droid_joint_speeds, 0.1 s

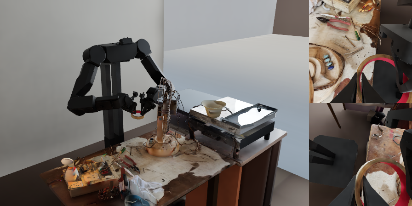R joints -20 34 38 -106 -53 58 69, 271 -74 176, -11 60 -79, 98 18 0, 11. L joints 30 -18 -53 99 41 -25 -58, 349 -67 188, 12 -70 -70, -98 -18 1, 7. Camera 1717 -1164 904, -70 62 -34, 66 75 0

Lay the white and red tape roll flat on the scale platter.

[0.04, -0.01, -0.02, 0.00, 0.04, 0.04, -0.10, 0.70, -0.01, 0.00, 0.00, 0.03, -0.02, -0.01, -0.01, 1.00]
